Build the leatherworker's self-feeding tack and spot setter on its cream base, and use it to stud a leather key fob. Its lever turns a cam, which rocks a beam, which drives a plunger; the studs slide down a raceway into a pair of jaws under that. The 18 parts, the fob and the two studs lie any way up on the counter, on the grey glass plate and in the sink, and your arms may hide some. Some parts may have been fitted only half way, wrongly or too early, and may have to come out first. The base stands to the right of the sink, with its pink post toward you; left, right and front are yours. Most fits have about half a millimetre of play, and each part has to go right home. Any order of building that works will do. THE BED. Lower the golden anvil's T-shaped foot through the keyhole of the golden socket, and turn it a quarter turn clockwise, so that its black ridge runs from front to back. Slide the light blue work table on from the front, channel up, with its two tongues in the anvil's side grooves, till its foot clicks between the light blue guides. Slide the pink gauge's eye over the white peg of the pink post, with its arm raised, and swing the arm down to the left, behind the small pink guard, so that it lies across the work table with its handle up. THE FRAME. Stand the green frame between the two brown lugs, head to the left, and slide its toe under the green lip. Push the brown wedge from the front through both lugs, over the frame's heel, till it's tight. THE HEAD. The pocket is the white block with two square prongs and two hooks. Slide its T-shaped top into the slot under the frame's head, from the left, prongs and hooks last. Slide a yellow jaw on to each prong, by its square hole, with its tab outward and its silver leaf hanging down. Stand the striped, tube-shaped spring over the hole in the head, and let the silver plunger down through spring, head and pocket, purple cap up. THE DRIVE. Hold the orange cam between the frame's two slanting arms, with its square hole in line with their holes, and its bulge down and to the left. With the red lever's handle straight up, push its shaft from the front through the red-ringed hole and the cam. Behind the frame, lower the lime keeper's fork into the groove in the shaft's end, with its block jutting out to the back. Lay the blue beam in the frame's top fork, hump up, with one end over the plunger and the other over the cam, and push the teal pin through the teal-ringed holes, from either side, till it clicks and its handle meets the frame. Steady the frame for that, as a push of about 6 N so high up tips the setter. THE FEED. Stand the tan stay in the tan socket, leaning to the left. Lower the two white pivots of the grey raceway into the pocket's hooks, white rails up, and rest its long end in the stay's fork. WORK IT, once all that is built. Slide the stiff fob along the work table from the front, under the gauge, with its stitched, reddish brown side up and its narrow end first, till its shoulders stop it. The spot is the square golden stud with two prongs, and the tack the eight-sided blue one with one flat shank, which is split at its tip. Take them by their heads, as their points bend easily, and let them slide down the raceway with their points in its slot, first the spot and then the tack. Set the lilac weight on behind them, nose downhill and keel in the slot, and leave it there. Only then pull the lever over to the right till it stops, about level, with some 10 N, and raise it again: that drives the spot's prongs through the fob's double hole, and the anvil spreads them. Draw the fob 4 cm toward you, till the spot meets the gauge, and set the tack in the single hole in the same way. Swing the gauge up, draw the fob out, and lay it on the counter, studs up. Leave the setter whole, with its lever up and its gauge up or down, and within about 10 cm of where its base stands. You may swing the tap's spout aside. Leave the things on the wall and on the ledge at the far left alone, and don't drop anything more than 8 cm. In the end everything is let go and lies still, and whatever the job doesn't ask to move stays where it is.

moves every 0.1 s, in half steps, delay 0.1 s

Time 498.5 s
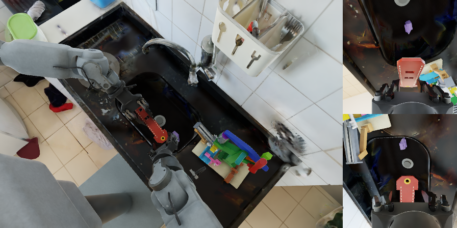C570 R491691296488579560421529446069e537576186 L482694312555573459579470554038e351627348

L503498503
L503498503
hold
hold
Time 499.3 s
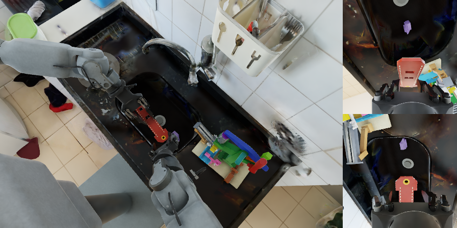C570 R492692296488578561421529446069e538576186 L482693312556573460579470554038e351626348

R492534524
R492528518
R495522515497500500500
R495516513
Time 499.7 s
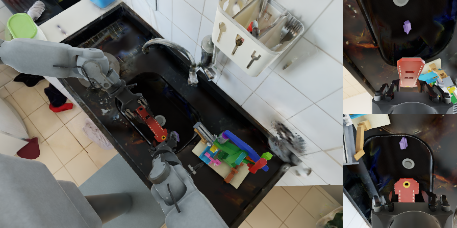C570 R491697300488579560421529446069e539579193 L482693312556573460579470554038e351626348

R495512513
R497512508
R498506507
R498506507
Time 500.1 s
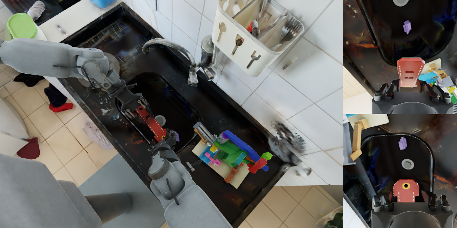C570 R490700301488579560421529446069e539580197 L482693312556573460579470554038e351626348

R498506510
R498510510
R498506507
R498502504
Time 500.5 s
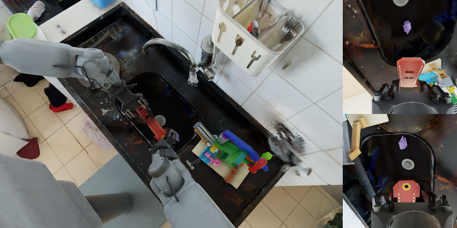C570 R490701303488579560421529446069e539581199 L482693312556573460579470554038e351626348

hold
hold
hold
hold
R500500500500500500460
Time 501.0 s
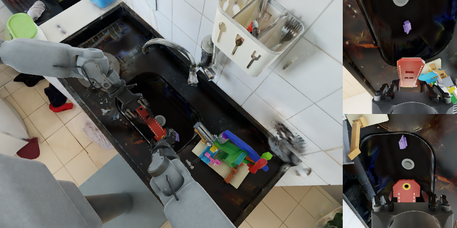C570 R490701303488579560421529446069e539581199 L482693312556573460579470554038e351626348

R500500500500500500460
R500500500500500500460
R500502500500500500460
R500502500500500500460
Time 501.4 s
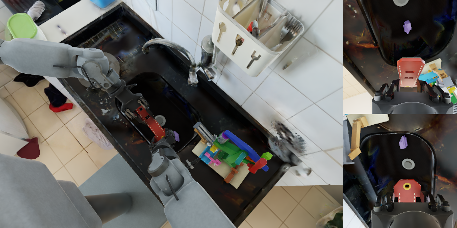C570 R490701303488579560421529446056e539581200 L482694312556573460579470554038e351626348

R500500500500500500460
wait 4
L500498500500500500514
L500498500500500500513
L500500500500500500511
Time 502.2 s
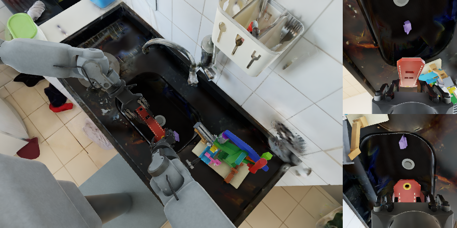C570 R490701303488579560421529446056e539582200 L482693312556573460579470554043e351626348

hold
hold
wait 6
L490488507
L483476513
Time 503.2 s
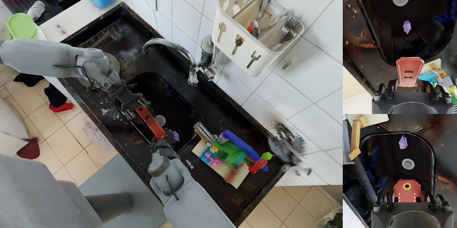C570 R490701303488579560421529446056e539581200 L482693312555573459579470554050e350625348

L472456526
L466444531
L475456526
R507506478496514504490 L492478512
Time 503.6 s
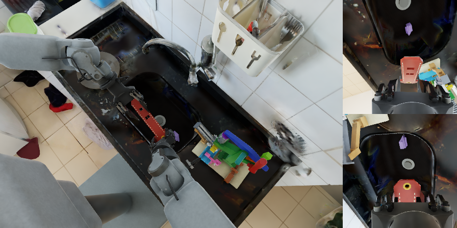C570 R490701303488579560421529446056e539582199 L475686316555573459579471554050e345622346

R513512458491528508490 L500492500
R511516447491534511490 L501494501
R509516448493534510490 L501494501
R509516445490532510490 L503494503
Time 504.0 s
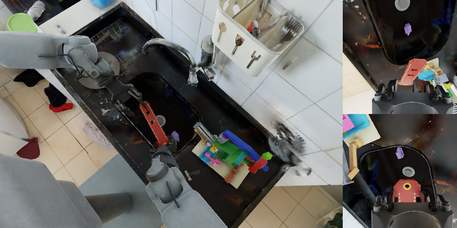C570 R493704296496582557411523461056e540584195 L475685317555573459579470554050e344621345

R508516447490532510490 L503494503
R510514449493534510490
R508516447491534511490
R511516447491534511490
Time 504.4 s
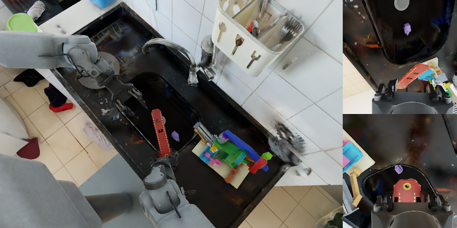C570 R496707285504586552403515483056e541587189 L475684317555573460579470554050e344621345

R512514448491532508490
R511516447491532508490
R509516448491534511490 Le499488501
R511518447491534511490 Le499488501
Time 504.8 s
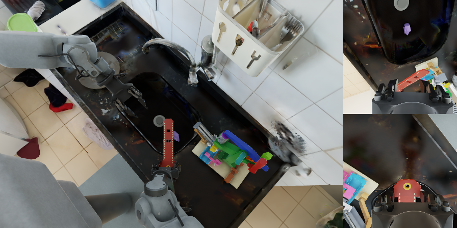C570 R498710275510589544401509506056e542590184 L475684317556573460579470554050e344621345

R513516447491534508490
R512516445490534510490
R509516445490534510490
R513516447491534508490
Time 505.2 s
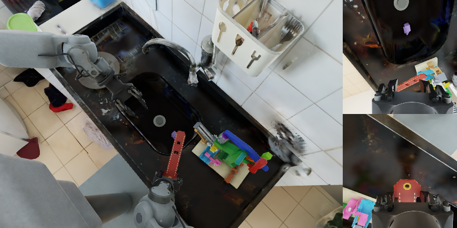C570 R501713264514592535404504529056e542593178 L475684317556573460579470554050e344620346

R511518447490534510490
R510516449491532508490
R510514458493526507490e496518466
R506512465495520507490e496516469
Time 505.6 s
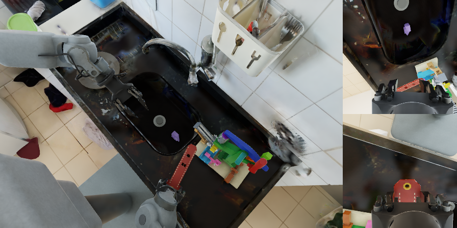C570 R504715255516595526413501550056e541595174 L475684317555573460579470554050e344619346

R504506480498512504490
R503506483497510503490
R503504483497512503490
R505506485497512503490
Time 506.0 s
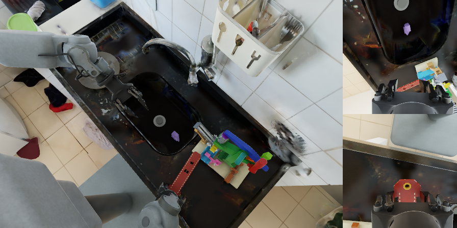C570 R504717250516596522418500558056e541597170 L475684317556573460579470554050e344619346

R505506485497510503490
R503506486497508503490
R505504487497508503490
R505504487497508503490
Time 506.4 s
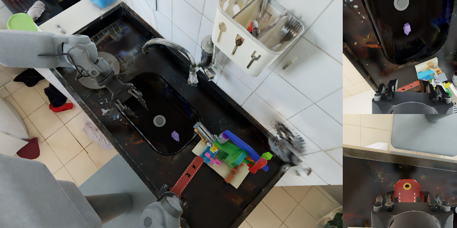C570 R505718247515597519422499563056e540597168 L475684317556573460579470554050e344619346

R506504489499508501490
R505502493 Le499490501
R502502496 Le499490501
hold
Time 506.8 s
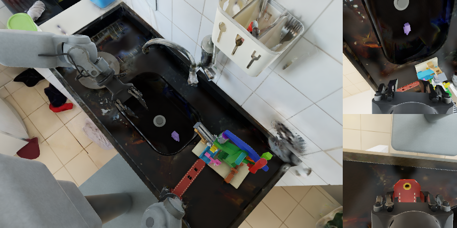C570 R506718246515597518424499565056e540598167 L475684317556573460579470554050e344619346

hold
hold
R506506503
R507508507
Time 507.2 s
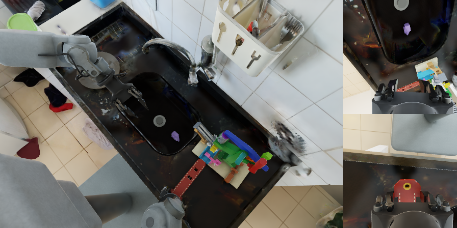C570 R506718246515597518425499566056e540598167 L475684317556573460579470554050e344618346

R510508510499500499490
R504504507
R504504507
R505506509
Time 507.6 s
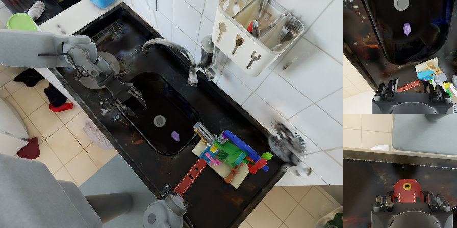C570 R507719247515597517425500566056e541598169 L475684317555573460579470554050e344618346

R508508512
R507508510499500499490
R504504507
R501500504
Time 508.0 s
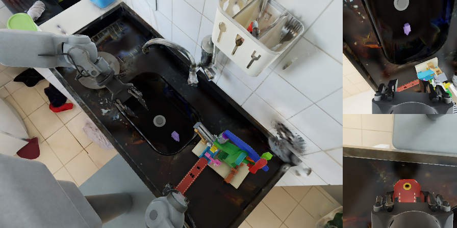C570 R508721248516597517425501566056e541598171 L475684317556573460579470554050e344618346

hold
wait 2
R501500501500498500490
hold
hold
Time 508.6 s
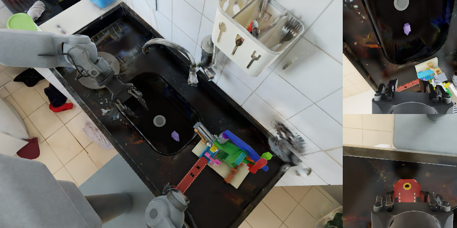C570 R508721249516597516425501566056e542598172 L475684317556573460579470554050e344618346

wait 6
R501500501
R504500504
R505500506
R504500507
R503500506
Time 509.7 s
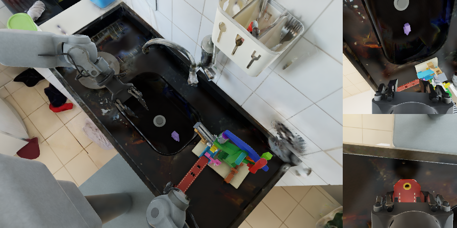C570 R509721249516597517424501566056e542598172 L475684317556573460579470554050e344618346

R503500506
R501500504
hold
hold
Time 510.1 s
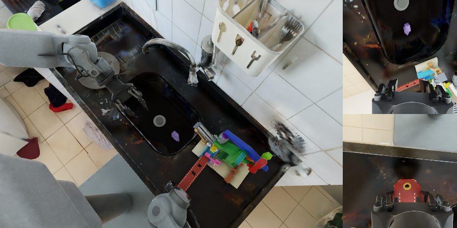C570 R510721250516597517424501566056e542597173 L475684317556573460579470554050e344618346

hold
R507500510
R516500520
R523500525
R523500525
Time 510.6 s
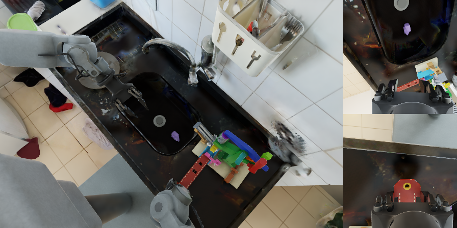C570 R512721253516597517424501565056e542597174 L475684317556573460579470554050e344618346

R522502526
R522502526
R522502526
R523500525
